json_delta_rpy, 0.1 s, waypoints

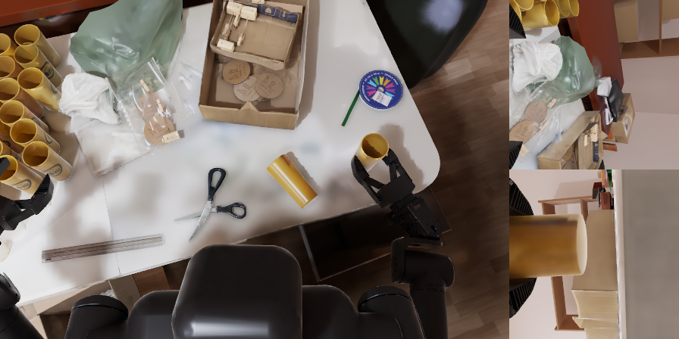R 422 -304 97, 87 50 0, -50 87 4, 57. L 367 438 252, 89 -37 -26, -39 -92 -2, 94. Camera 59 -22 1138, 30 -1 -95, -3 -100 0

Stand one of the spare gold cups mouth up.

{"right": {"position": {"x": -10.8, "y": 13.5, "z": -1.5}, "rotation": {"roll": -1.3, "pitch": -0.8, "yaw": 0.0}, "grip": 0.55}}
